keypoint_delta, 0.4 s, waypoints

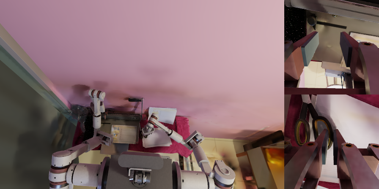R 53 1296 351, -3 100 8, 96 0 29, 8. L -301 1154 444, 2 99 -15, 99 0 11, 34. Camera 1323, 1 87 49, 100 -1 0

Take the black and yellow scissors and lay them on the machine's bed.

R517465470507499503492499499 L534500498510499497502500486
